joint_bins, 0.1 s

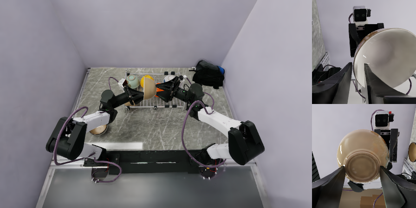R joints 26 79 42 41 -35 96, 295 -21 299, 48 88 7, -1 8 -100, 61. L joints -19 84 33 57 44 -97, 293 57 254, 45 -89 9, 0 10 99, 23. Camera -123 9 855, 51 -2 -86, -2 -100 2

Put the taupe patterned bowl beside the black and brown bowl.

128 128 128 128 128 128 134 128 128 128 127 128 128 32
